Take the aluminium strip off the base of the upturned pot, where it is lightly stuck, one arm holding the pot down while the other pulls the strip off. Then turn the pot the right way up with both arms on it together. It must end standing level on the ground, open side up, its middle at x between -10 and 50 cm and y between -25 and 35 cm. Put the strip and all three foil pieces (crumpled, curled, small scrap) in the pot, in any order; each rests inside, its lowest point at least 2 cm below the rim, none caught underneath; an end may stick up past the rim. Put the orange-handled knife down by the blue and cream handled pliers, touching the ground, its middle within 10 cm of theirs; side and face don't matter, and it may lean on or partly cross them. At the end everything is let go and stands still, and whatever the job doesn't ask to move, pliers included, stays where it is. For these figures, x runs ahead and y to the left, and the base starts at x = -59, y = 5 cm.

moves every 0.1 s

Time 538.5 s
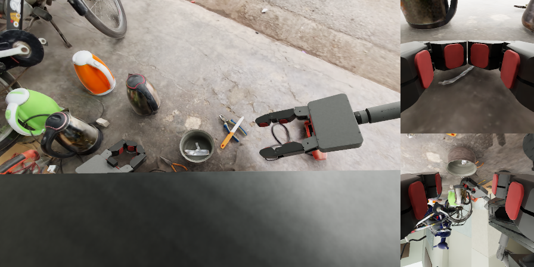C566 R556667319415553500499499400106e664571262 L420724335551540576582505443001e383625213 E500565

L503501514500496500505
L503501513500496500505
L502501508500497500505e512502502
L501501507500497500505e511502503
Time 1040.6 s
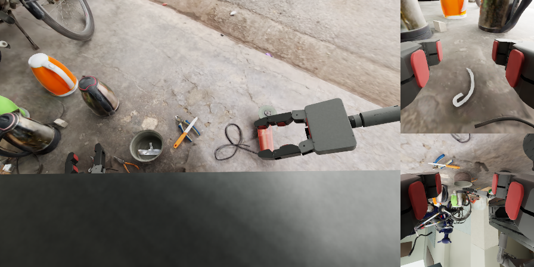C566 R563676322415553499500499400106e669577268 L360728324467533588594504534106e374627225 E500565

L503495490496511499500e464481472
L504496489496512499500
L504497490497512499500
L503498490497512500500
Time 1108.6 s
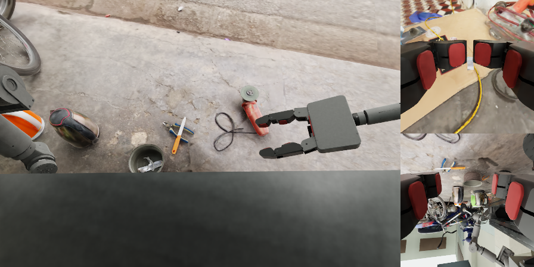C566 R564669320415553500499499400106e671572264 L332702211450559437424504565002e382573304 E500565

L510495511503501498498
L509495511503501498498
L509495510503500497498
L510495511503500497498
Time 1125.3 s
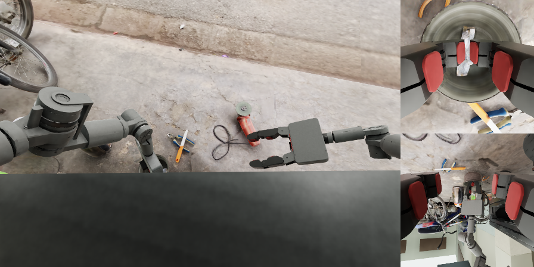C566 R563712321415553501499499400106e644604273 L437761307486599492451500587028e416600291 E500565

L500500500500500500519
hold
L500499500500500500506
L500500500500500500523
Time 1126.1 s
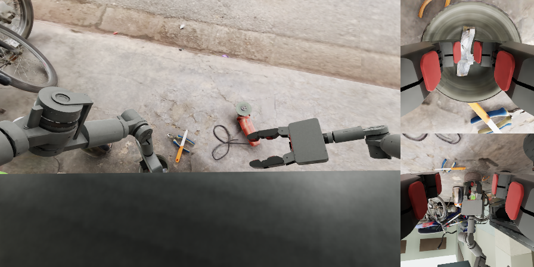C566 R563712321415553501499499400106e644604273 L437761307486599492452500587024e416600291 E500565

hold
L500500500500500500523
hold
hold
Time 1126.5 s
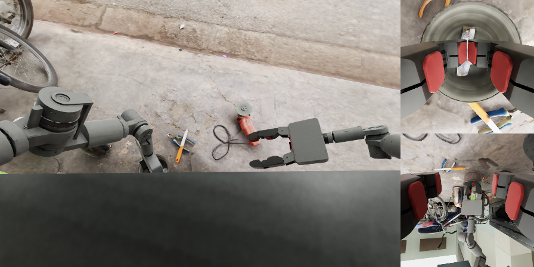C566 R563712321415553501499499400106e644604273 L437761307486599492452500587025e416600291 E500565

L500500500500500500523
hold
hold
L500499500500500500518
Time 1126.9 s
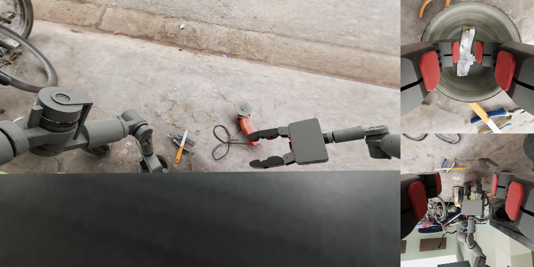C566 R563712321415553501499499400106e644604273 L437761307486599492452500587038e416600291 E500565

hold
hold
L500500500500500500516
hold
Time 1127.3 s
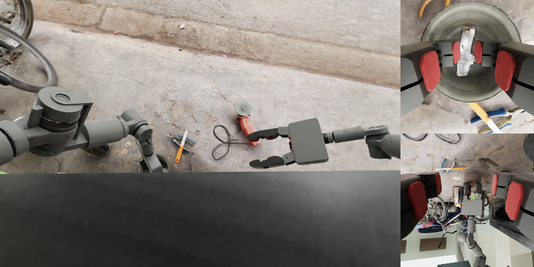C566 R563712321415553501499499400106e644604273 L437761307486599492452500587024e416600291 E500565

hold
L500499500500500500518
hold
hold
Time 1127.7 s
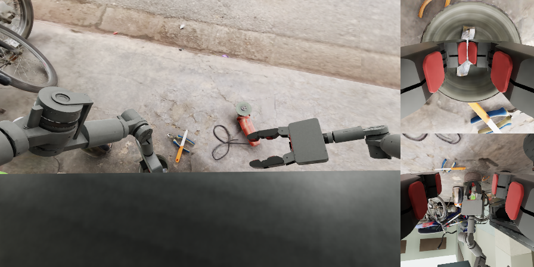C566 R563712321415553501499499400106e644604273 L437761307486599492452500587011e416599291 E500565

L500500500500500500519
hold
hold
L500500500500500500518
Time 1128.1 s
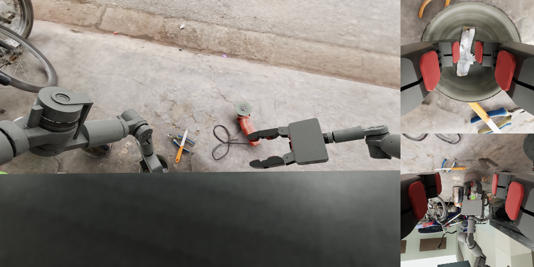C566 R563712321415553501499499400106e644604273 L437761307486599492452500587038e416599291 E500565

hold
hold
L500500500500501500522
hold
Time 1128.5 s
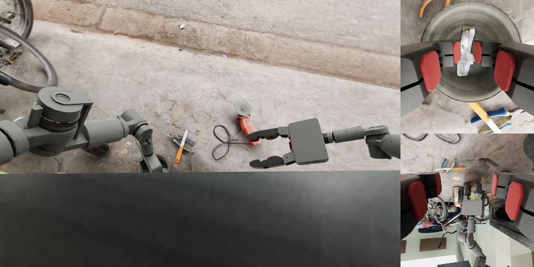C566 R563712321415553501499499400106e644604273 L437761307486599492452500588023e416599291 E500565

hold
L500498500500500500535
L500496500500500500505
L500488500500500500511
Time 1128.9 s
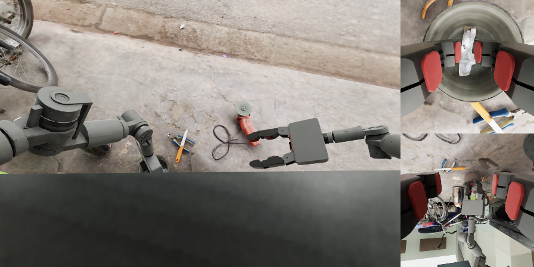C566 R563712321415553501499499400106e644604273 L438760305486599491452501588043e415598292 E500565

L500480500500500500513
L497469501501500500505
L495463500501500500521
L490459500500500500529
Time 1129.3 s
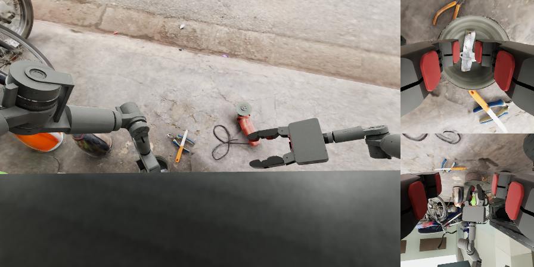C566 R563712321415553501499499400106e644604273 L437748304487599491452501588058e408587300 E500565

L489458498500500500540e474467517
L488460497500500500535e474471513
L489462498501501500527
L493478499501501500509
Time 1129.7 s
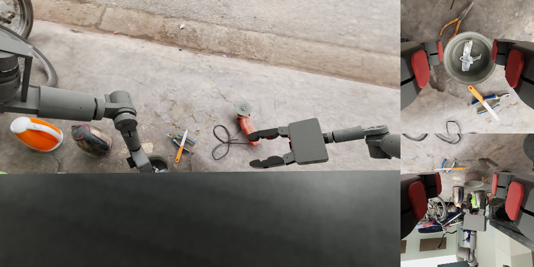C566 R563712321415553501499499400106e643604273 L433732302487599492452501588106e399575306 E500565

L498494501
hold
hold
hold
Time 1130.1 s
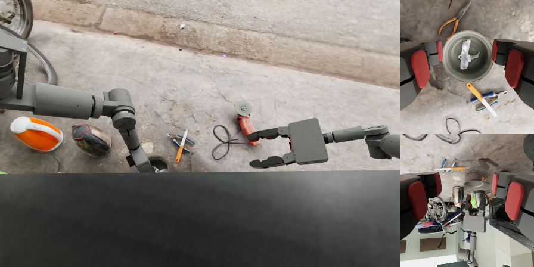C566 R563712321415553501499499400106e644604273 L433731304487599493453500588106e399573306 E500565

hold
hold
hold
hold
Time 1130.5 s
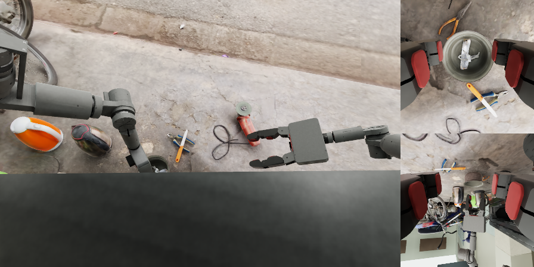C566 R563712321415553501499499400106e644604273 L433731304487599493453500588106e399573306 E500565

hold
hold
hold
hold
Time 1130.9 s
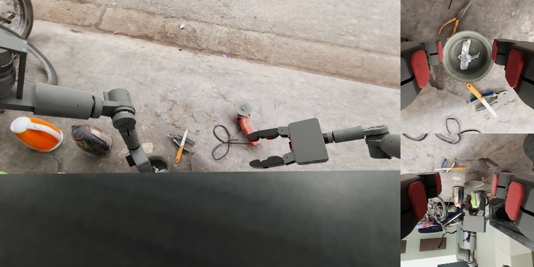C566 R563712321415553501499499400106e644604273 L433731304487599493453500588106e399573306 E500565

hold
hold
hold
hold
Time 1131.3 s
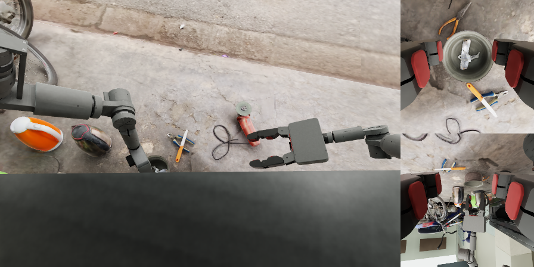C566 R563712321415553501499499400106e644604273 L433731304487599493453500588106e399573306 E500565

done
